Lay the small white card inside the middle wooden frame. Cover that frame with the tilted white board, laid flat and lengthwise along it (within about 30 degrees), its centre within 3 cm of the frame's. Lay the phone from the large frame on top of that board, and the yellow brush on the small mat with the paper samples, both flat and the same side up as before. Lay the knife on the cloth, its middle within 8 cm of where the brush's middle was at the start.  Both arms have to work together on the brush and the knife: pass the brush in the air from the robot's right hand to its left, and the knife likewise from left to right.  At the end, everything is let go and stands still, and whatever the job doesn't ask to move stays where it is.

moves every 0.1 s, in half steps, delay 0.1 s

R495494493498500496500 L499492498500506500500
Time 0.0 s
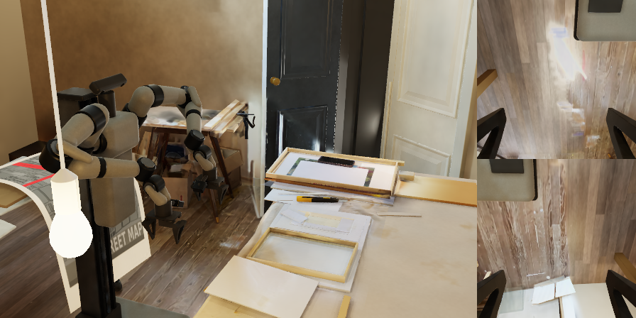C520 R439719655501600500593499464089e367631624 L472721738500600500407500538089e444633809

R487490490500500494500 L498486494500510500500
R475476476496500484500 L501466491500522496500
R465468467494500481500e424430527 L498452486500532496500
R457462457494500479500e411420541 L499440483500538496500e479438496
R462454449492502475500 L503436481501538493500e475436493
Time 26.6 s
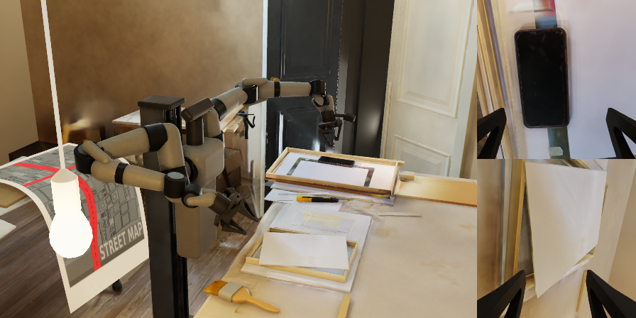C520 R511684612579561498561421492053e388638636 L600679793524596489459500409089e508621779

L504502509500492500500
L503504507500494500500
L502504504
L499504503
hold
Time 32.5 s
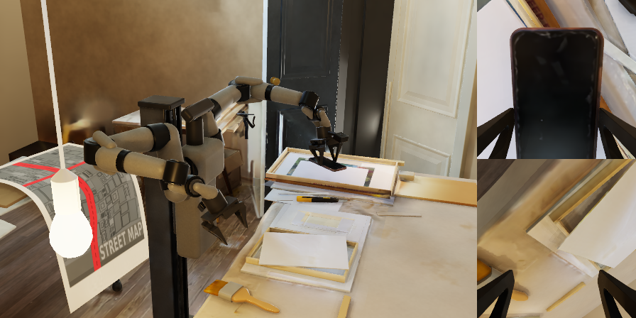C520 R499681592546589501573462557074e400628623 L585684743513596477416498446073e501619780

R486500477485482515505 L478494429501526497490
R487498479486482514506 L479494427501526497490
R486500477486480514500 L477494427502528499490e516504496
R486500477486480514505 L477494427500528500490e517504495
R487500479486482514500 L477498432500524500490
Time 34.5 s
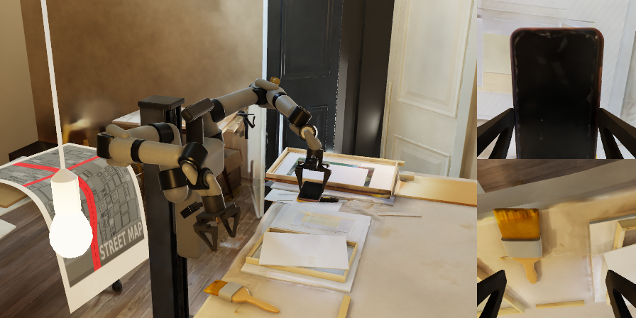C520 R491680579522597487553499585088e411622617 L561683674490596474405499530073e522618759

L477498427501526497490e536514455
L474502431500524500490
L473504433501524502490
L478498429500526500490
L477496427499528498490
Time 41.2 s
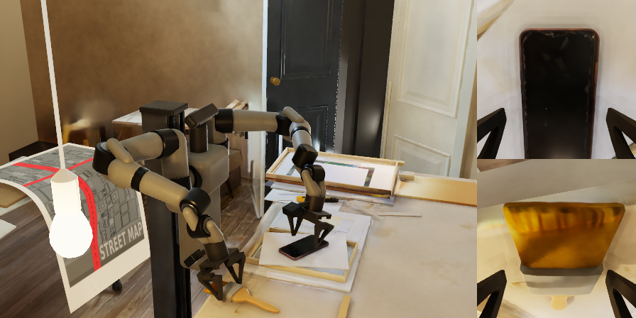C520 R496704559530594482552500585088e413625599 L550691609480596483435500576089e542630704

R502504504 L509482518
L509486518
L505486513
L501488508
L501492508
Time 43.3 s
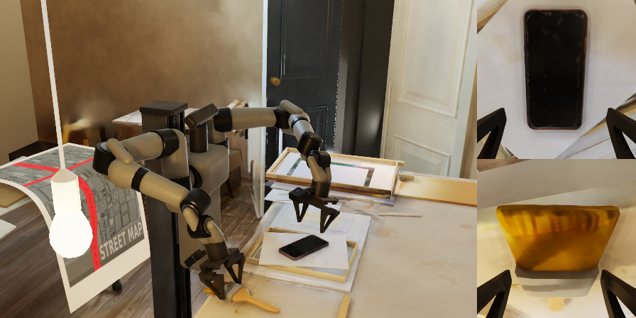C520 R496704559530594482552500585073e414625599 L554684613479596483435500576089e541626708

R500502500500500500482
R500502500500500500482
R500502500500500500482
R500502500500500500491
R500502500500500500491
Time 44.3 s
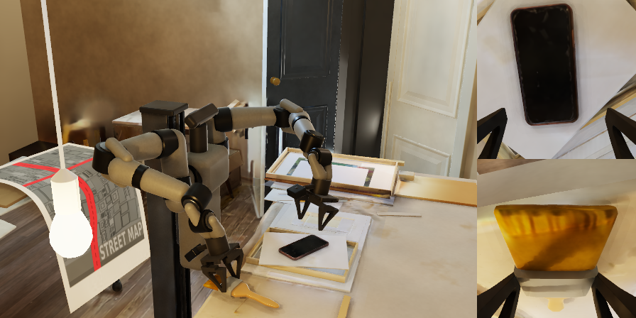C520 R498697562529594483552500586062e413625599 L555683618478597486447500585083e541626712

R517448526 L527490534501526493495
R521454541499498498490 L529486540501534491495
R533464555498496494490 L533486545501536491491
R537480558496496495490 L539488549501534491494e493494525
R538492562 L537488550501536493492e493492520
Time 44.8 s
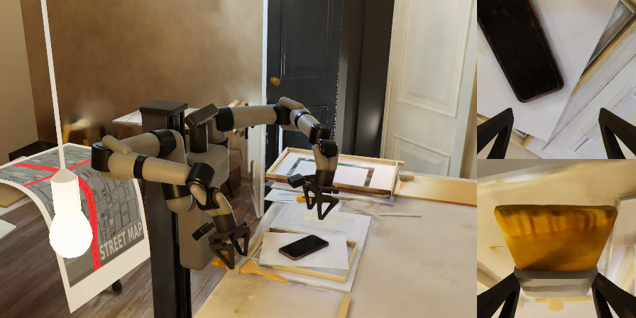C520 R503689572531593482551500586062e412624600 L560679627482598492476503597072e541625718

R538492562498498494490 L536486550501536491495
R538494562498496494490 L534484547501536491492
R536496563498496496490 L534486547501536491495
R538496562498496496490 L535492548503536492492e495494504
R537496565498496494490 L535490548501536493494e491488499
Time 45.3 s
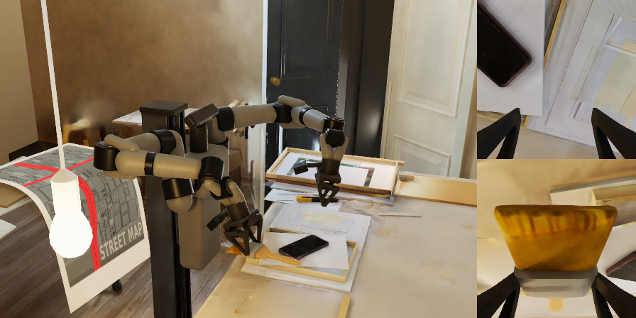C520 R513688588535592481548499588062e415623599 L568674639487599499512503599060e540625721

R535496564 L531484544501534493492
R535496564498498496490 L526480537501534491495
R536496563497496497490 L520490528500526496495
R537496565497496497490 L516496524503516497500
R537496565498496496490 L504496505499508498500
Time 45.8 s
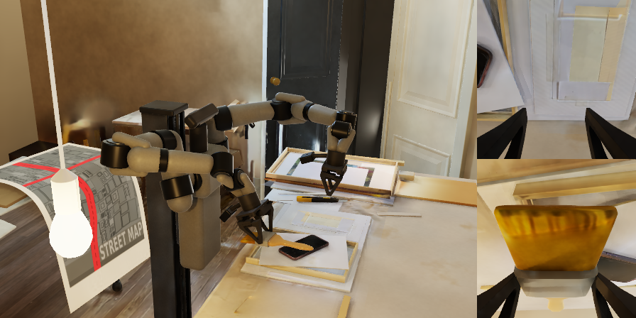C520 R523687604539590481546499589062e421620597 L575672650492600503536500593050e538621720

R536498563498496496490 L500496496
R535498564498496496490 L498502496e485482480
R537494565497496497490 L498504496e482478477
R537496565497496497490 L500498494
R537498565498496496490 L497492488
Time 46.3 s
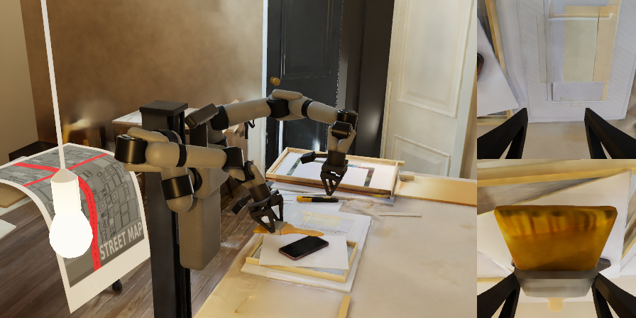C520 R532686619544588480543499590062e433616595 L574671650493600502537500593050e535618717

R534500566498496496490e561472512
R535498565e563468517 L503506501e481482473
R539494564496496495490 L502504499e477478470
R542492561496498495490 L500494496
R537492558497498497490 L497490493
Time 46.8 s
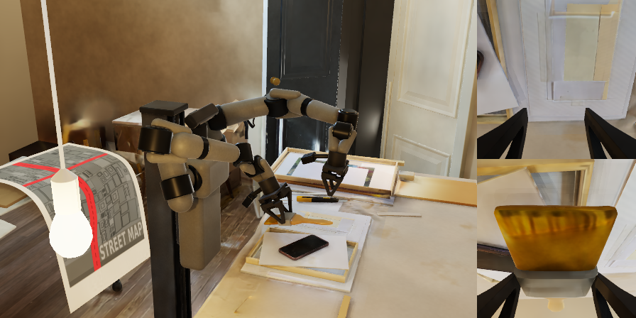C520 R541687636547586481540499592062e448611596 L575671649494600503537500593050e533616714

R532496552497498497490 L499504503
R525500535 L502508506e484488476
R520500528e531486524 L501504502e480486472
R520496522500500500490e525484524 L501494497
R520492522 L498492494
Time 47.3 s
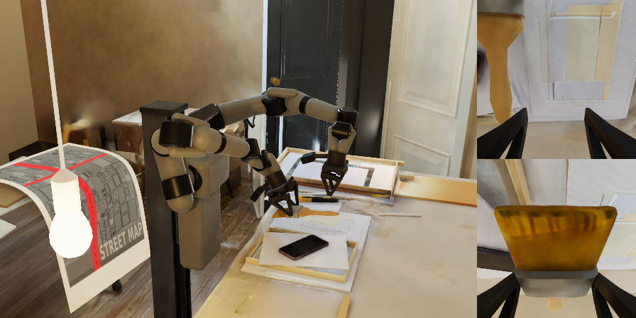C520 R547686646549585480538500593062e460608599 L574671649493600503537500593050e531614712

R514496518501500497490 L502504506
R512496514 L502506506
R511496511 L503504503e487494479
R512494508e507490517 Le486492477
R511494506499502498490e506488519
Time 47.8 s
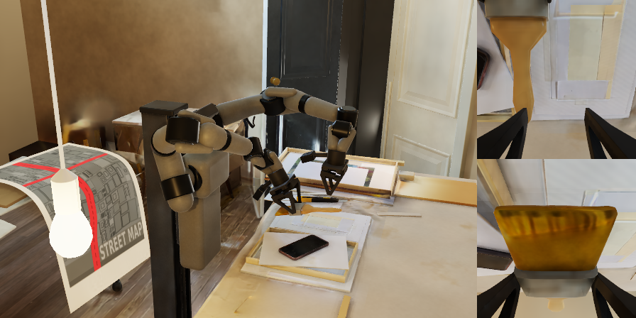C520 R548687650549585481537499593062e464606602 L575672650493600503536499593050e530613710

R512492508 L497498497
R507498508 L501504502
R509496505 L501504502
R507496501
R504498498 Le494498490
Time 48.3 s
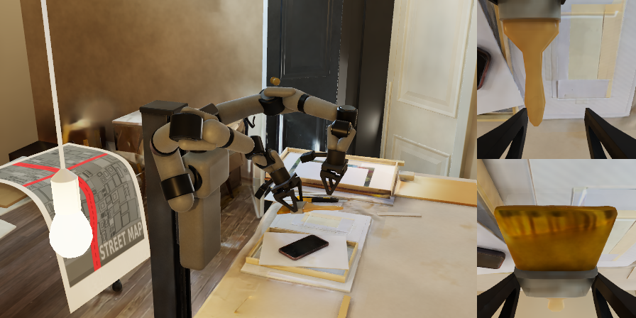C520 R550687652550584481536500593062e465605604 L574671649493600503537500593050e529612709

R505496496 Le494498490
R504496494
R502496495
R503496497
R503498497
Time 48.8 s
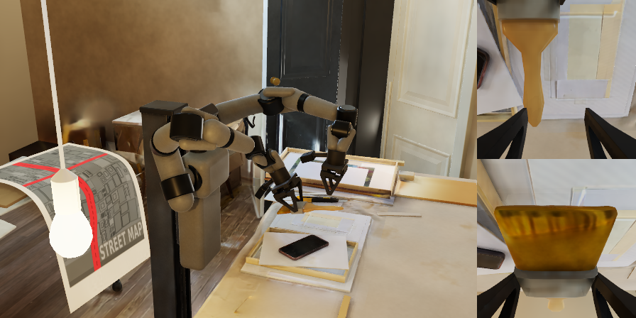C520 R550687652550584481537499593062e466605604 L574671649493600503537500593050e528612708

R504498498
hold
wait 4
L493506494502500504500
L488512486503500507500
L480524482506502510500
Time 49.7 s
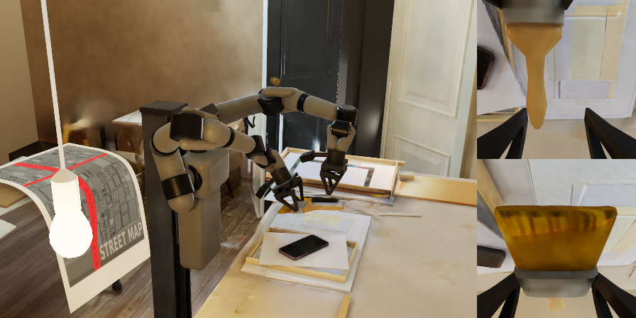C520 R550686651550584480538499593062e466605605 L573671648491600502537501593050e528612707

L477534481507500512500
L482530483506498510500
L488526492505498507500
L491526499e497502486
L495524504e493500488
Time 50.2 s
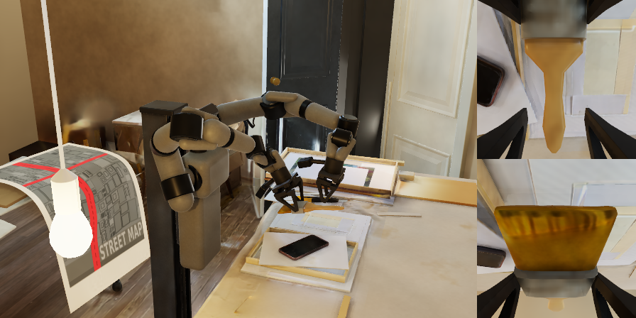C520 R550686651550584480538499593062e466605605 L569677645484598506537500593050e530614704

L493516499
L496506495
L498508501
L497514503
L497516503
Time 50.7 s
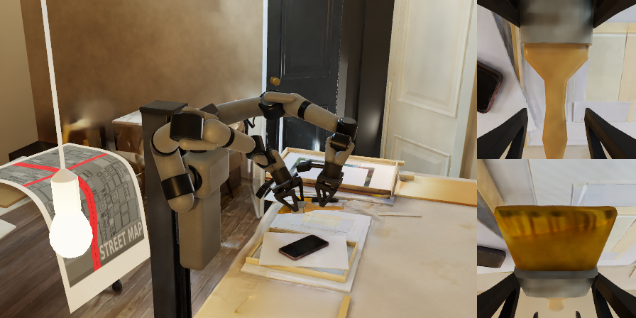C520 R550686651550584480538499593062e466605605 L568680644483598505537501593050e529614703

L498516505
L500512504
L502506504502500499460
L503504501502500499460
L503504503502500499464
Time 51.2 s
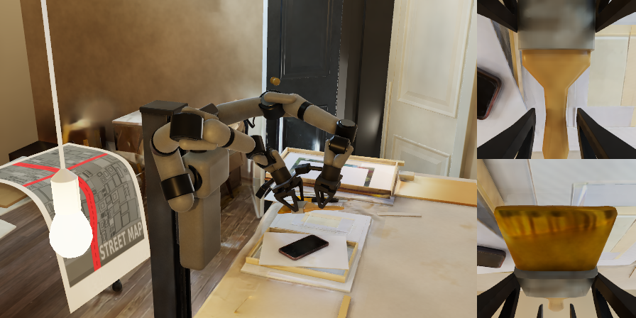C520 R550686651550584480538500593062e466605605 L567681645483598506538501593015e529614703

L501504502502500499485
L501504502
L501504502
L503504503
L503504501
L501504502
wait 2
L503502501500498500538
L501502502500498500538
L500502500500500500530
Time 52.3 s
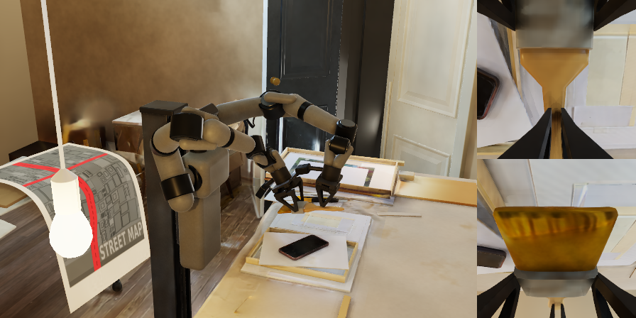C520 R550686651550584480538500593062e466605605 L568682645484598507537500593028e529614703

L499500498500500500509
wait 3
L499504498
L500508496
L500508496
L500512496
L501512497
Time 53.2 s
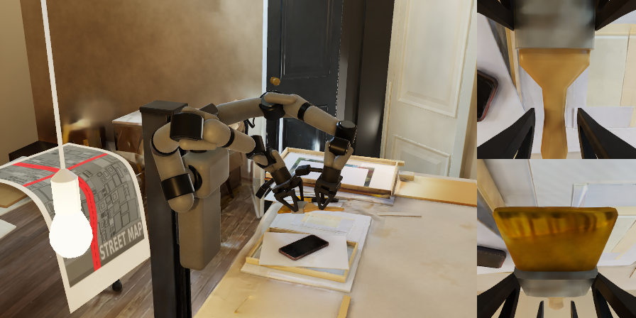C520 R550686651550584480538500593062e466605605 L567683645484598507538499593037e529615702

L501510497
L501506497501502502463
L501504497500502500463
L501504502500500500477
L501504502500500500478
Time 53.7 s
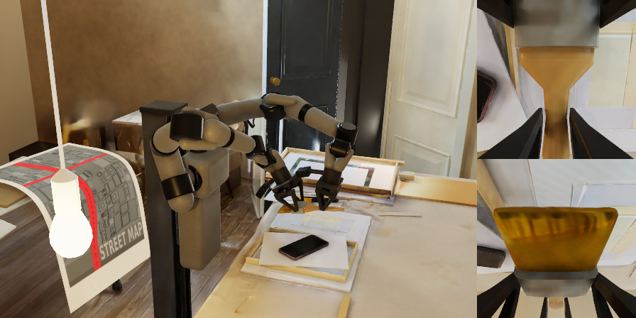C520 R550686651550584480538499593062e466605605 L568684644484598507538500593023e530615702

L500502500500500500478
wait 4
R500500500500500500530
R500500500500500500530
R500500500499500498522
R499500498500500500505
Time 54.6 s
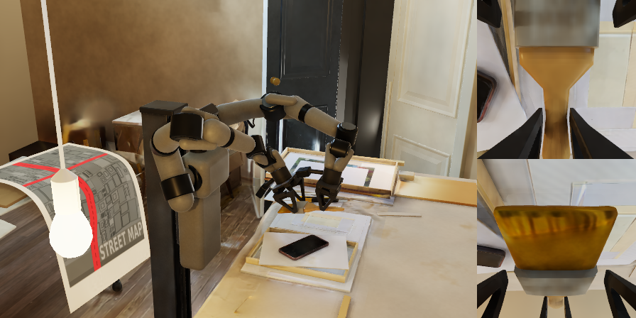C520 R550686652550584480538499593089e465605605 L568684644484598507538499593023e530615702

R488494503
R479488506e473488513
R460476514e455482516
R448470517
R447478491
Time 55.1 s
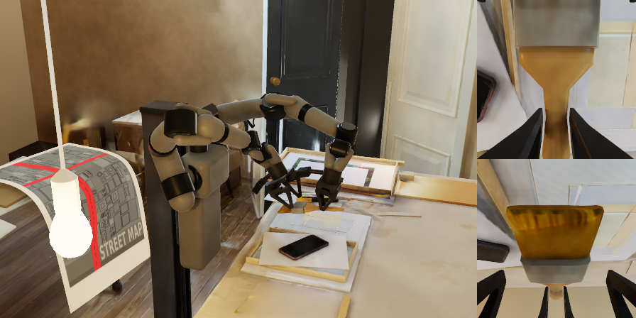C520 R544682654550584480538499593089e458603606 L568684644484598507538499593023e530615702

R459484467
R468490442 L503504507499496503490
R468500433e419514498 L506506515499490503490
R478500429502500506500e433514499 L512510530500478504490
R487492430504500509500 L519512542500470506490
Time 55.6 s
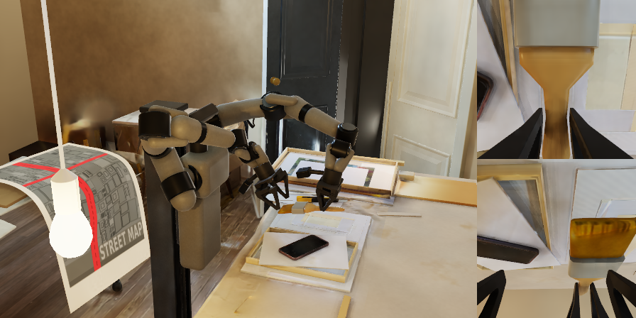C520 R534680642547586481537500593089e443605604 L568686647481598507532500595023e530615704

R497490424509502518500 L525512550499464509490
R498498425512500525500 L526512554499460509490
R498504442512502523500 L526516558500460511490
R497504462509502516500 L523518557500460511490
R496504484504500509500 L521524552501464513490
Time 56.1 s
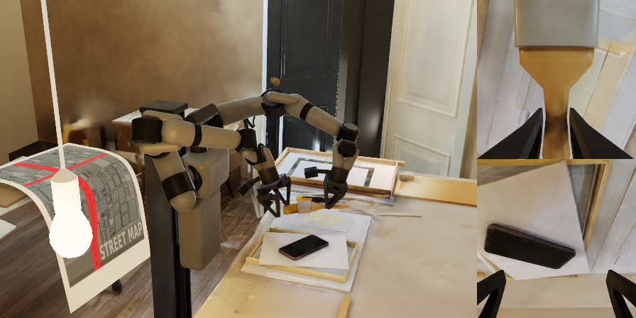C520 R534678627534593487537500593089e440607602 L574689660473596499500501600023e531616712

R497504493 L518534549502470514490
L514542535500482515490
R498504501 L512550530500490515490
R498504501 L507544517498496512490
R498504501 L501536508499500507490
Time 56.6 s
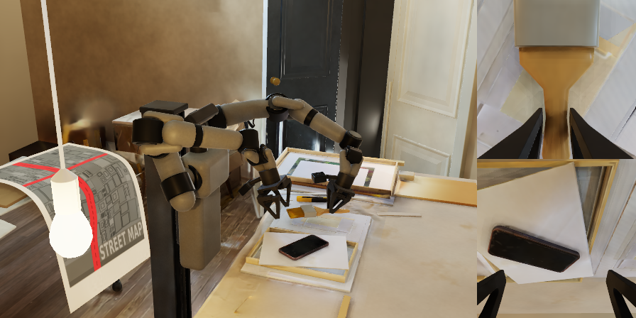C520 R534678626533594487537500593089e440607601 L577700668462592495485499599023e534621717

L501520502
L502510499
L499506498500500500527
L500502500500500500527
L499500498499500498524
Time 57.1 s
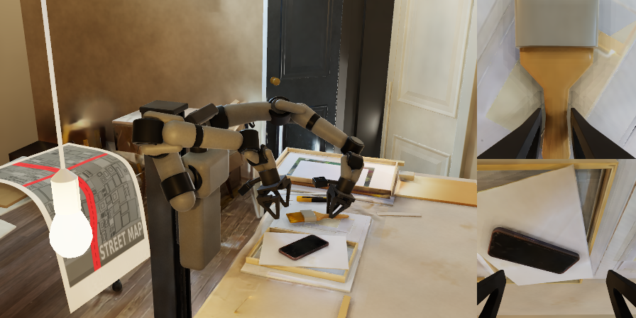C520 R534679626532594487537500593089e440608601 L577702668461592494484499599044e536623717

L499498498499500498505
L502476506501500493500
L500458506502502488500
L503450507502500484500
L505470507502498488500
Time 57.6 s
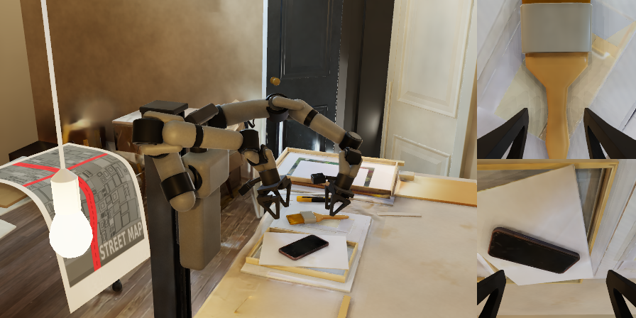C520 R534679626532594487537500593089e440608601 L577695668467594495486500599049e533619718

L503480507501498493500
L500482506502498495500
L501478508501498493500
L502480506501498493500
L502486506502498495500
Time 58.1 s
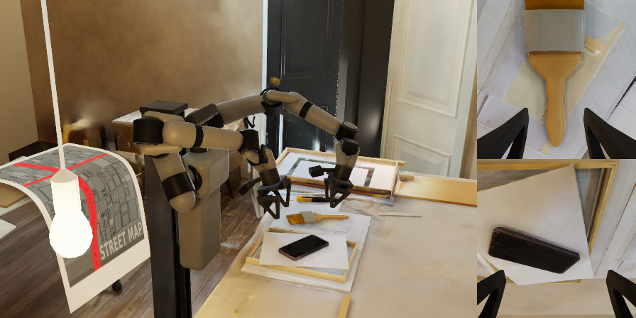C520 R534679626532594487537500593089e440608601 L577690669472596495485500599049e529615719

L502490506502500495500
L502490506
L502490506500498496500
L500490504
L500492504
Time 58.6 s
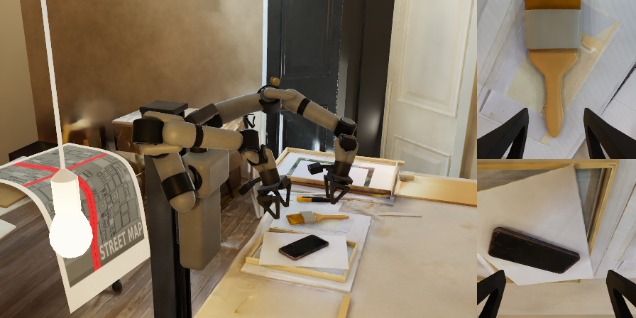C520 R534679626532594487537500593089e440608601 L577688669475597496485500599049e527613719

L502496504
hold
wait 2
L499502507e497500508
L490508517500502500500e496502523
L479514532496506502500e497504545
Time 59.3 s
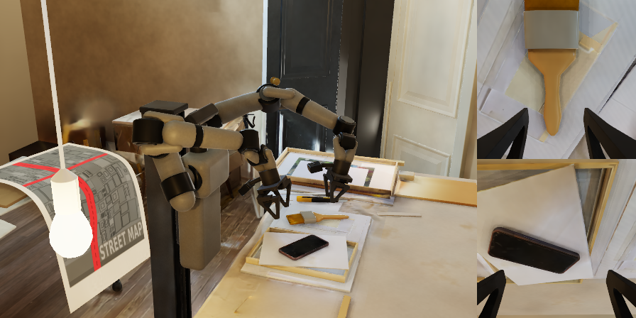C520 R534679626532594487537500593089e440608601 L577688671475597497486499599049e526613723

L472514544493506503500e492510566
L466518559493508503500e488516583
L464514565491510499500e478518593
L464506566490512491500e465520601
L468498569491512484500e452522604
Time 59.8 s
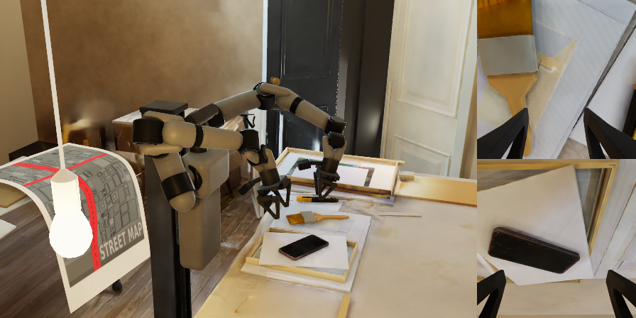C520 R534679626532594487537500593089e440608601 L568690684477597494496505600049e521615741

L473492572493510477500e441522598
L481488575496508474500e430522589
L487484574501506470500e426520578
L492482570504504468500e425516565
L493482563505502470500e428514551
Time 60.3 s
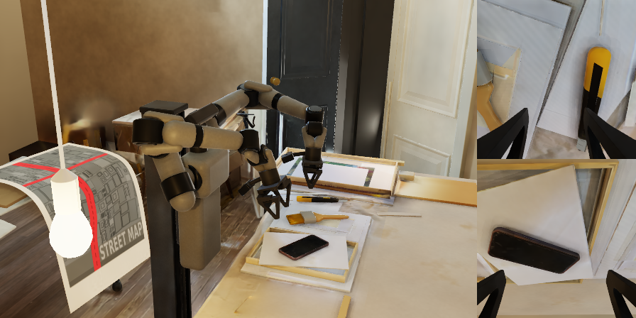C520 R534679626532594487537500593089e440608601 L563686701501600494507505600049e506619761

L497484555506500474500e435510537
L497488545507500480500e450508525
L498494527505500487500e469506515
L500498511e487504505
L499504503
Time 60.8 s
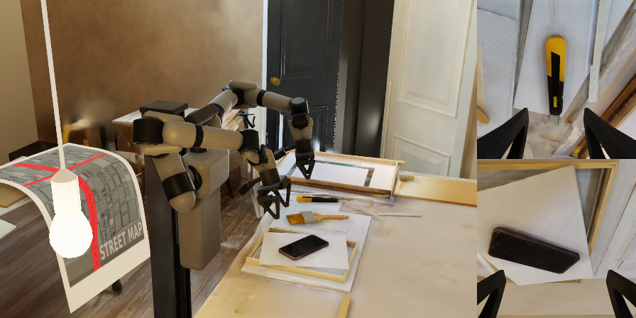C520 R534679626532594487537500593089e440608601 L563682709517598499509499600049e495621767

hold
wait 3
L503514501498500496500
L502522499499500492500
L500544500498500486500
L502556499498500479500
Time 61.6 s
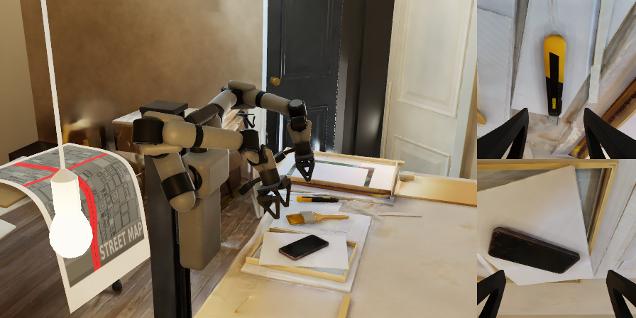C520 R534679626532594487537500593089e440608601 L564687709524597499508499600049e493621768

L499560503497500482495
L501548502497500488495
L501538502499498492500
L499532498
L497528499
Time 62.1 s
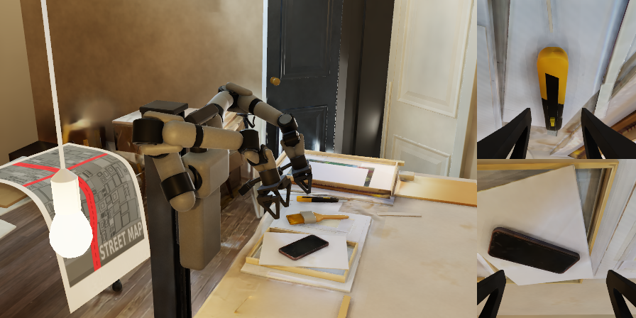C520 R534679626532594487537500593089e441608601 L564698710534594498508500600044e490623769

L500524500
L497520499
L497518497
L498512494
L498512494
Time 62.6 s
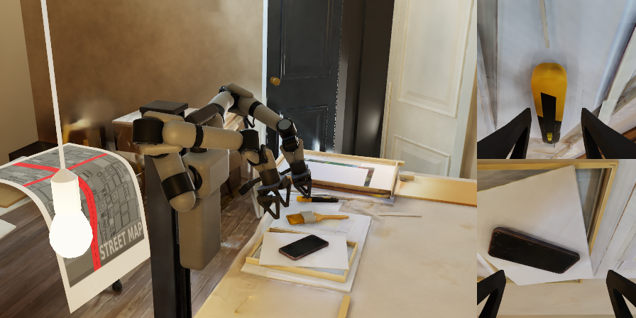C520 R534679626532594487537500593089e441608601 L564702710534594498507500600044e491624769

L498514496
L497516497
L497514497
L498508496
L497504497
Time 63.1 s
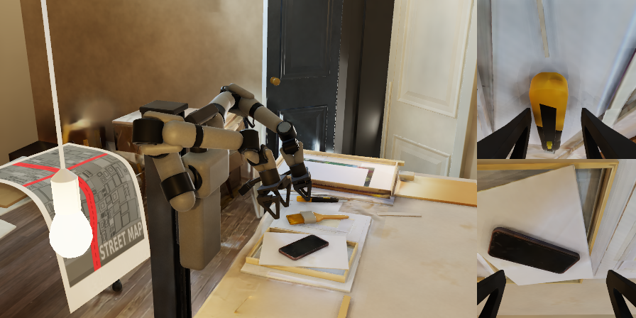C520 R534679626532594487537500593089e441608601 L564704710534594498507500600044e492624769

L498502496
L498502496
L498502496
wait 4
L500502500500500500491
L500502500500500500491
L500502500500500500482
L500502500500500500482
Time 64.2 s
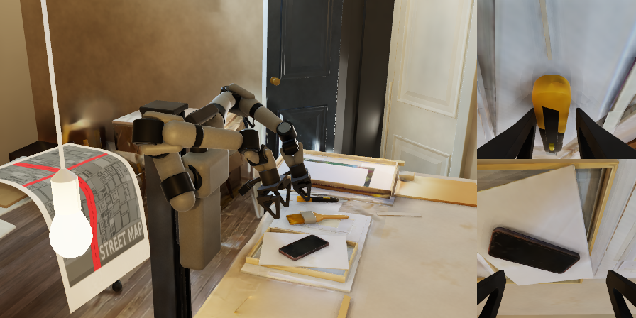C520 R534679626532594487537500593089e441608601 L564705710534594498507500600029e492624769

L500502500500500500482
L500502500500500500483
L500502500500500500491
L500502500500500500491
R506498500502500504500 L499488498500500500491
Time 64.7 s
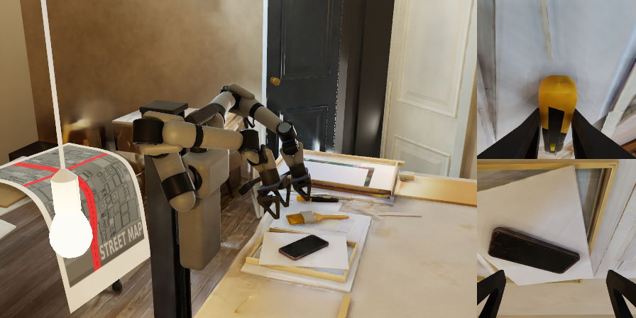C520 R534679626532594487537500593089e442607601 L564705710534594498507500600026e492624769

R514496498503500507500 L498474494
R531494496505500511491 L495448489
R540496497507500517491 L496430484
R532498498505500513495 L499442487
R540498497508500519492 L493454477501504497490
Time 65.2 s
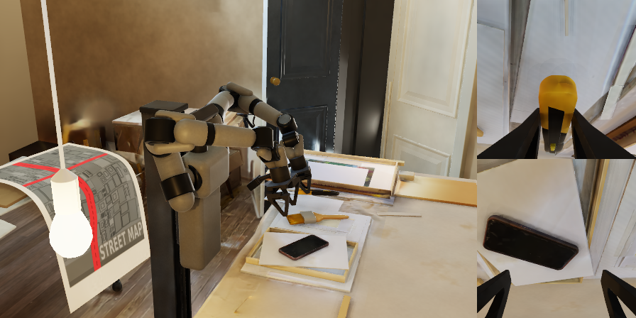C520 R542676624524597491539499592080e453607600 L564693706534594497507501600026e491623769

R552492496510498524491 L487454464501506497490
R572486492511500526486 L483464442500510494490
R563494500510498529491 L482482434499510492490
R559496502511498526488 L480498430500508494490
R555496501509498522493 L480498430500508494490
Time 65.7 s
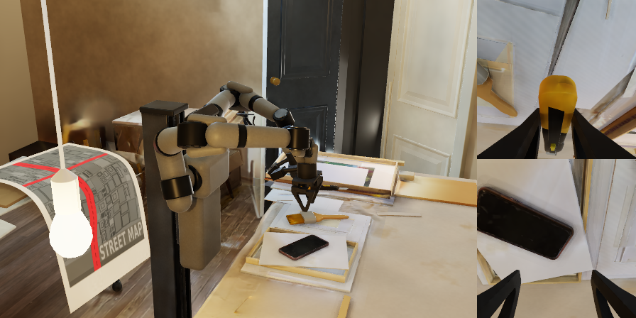C520 R556671622503600500539499592059e474610601 L560687693538592494513501599026e494621767

R539500501507498517494 L480498430500510494490
R526502505505498511500 L479496428500510494490e528480469
R510504504502498506500 L480496430500510494490e530474462
R503504503e511492526 L485488426498512490490
Re506486530 L488484423495510489490
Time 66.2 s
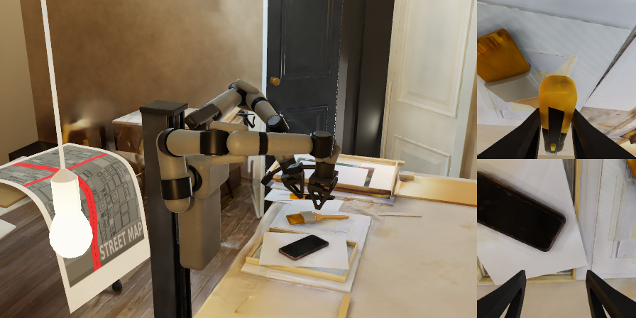C520 R562671622494600505538498592053e486615603 L555687676542590491521500598026e503617760

L480496426498510494490
R504492509 L477498427500510494490
R502496504 L480498430500510494490e531474444
Re504492520 L478500429500510494490e527472439
Re504490524 L483494427499510492490
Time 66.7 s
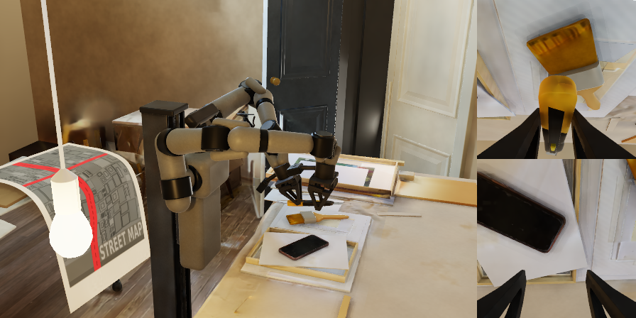C520 R562671622494600504538498592053e487613606 L550687658546588486529501596026e513613750

L484492429499510492490
R502498504 L485498441500508494490
L490500459500504496490
L495500466501504497490e504484462
L497498471e496482465
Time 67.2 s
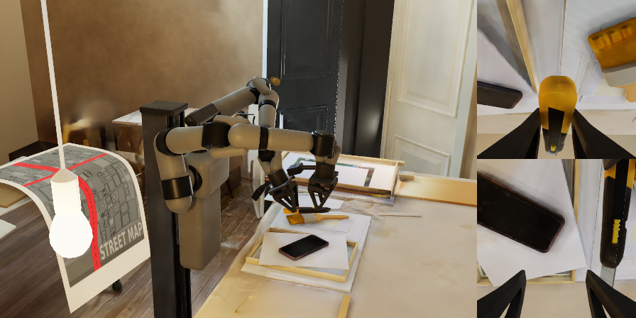C520 R562671622494600504538499592053e487612609 L546686644548586482535500594026e519610739

Re504494520 L498494473498502496490
Re504494520 L495496478498502496490
L499498483
R502500504 L501498487499502498490
R500502500 L502496488
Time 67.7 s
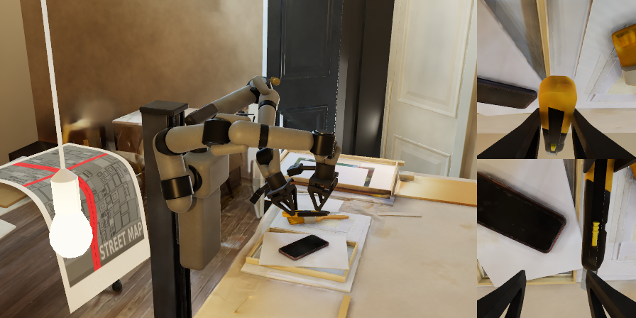C520 R562672621493600503538499592053e487611611 L545686640549585481537500593026e519608733

L502496488e489488485
L499496487499502498490e489488483
L502494488
L501498491
L504498494
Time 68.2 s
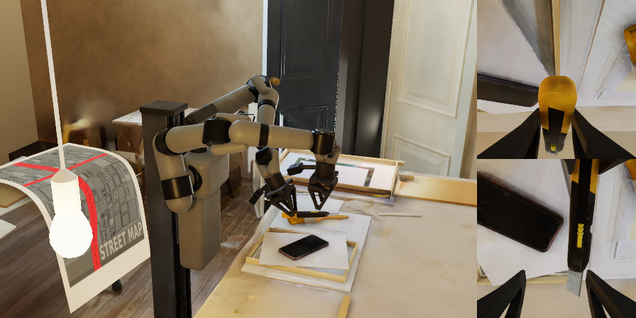C520 R562671622494600504538499592053e487611611 L544686637550584480538500593026e519607730

hold
L504498500
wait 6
R499508509502502504500
R499514520503502507500
R496526528503504512500
